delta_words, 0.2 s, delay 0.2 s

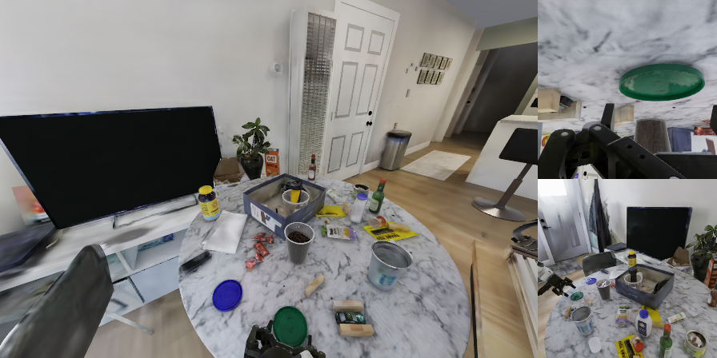R 34 489 189, 24 65 72, -95 0 32, 86. Camera 530, -1 44 90, 100 3 0

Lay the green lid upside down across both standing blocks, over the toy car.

R left 3 down 18 near 5 tipaway 1 close 1
